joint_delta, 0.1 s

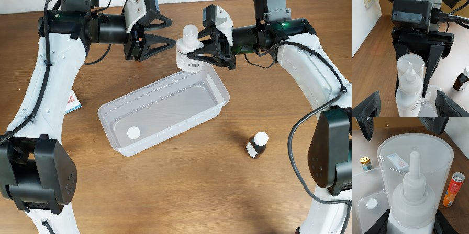R joints 8 116 95 -35 -66 -53, 448 -26 229, 10 94 -33, 99 -10 1, 35. L joints -10 116 110 -47 65 51, 447 25 293, 10 -94 -34, -99 -12 1, 51. Camera 25 28 894, 37 -1 -93, -6 -100 -1

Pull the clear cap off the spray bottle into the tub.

R500500500501499500486 L500500500500500500501
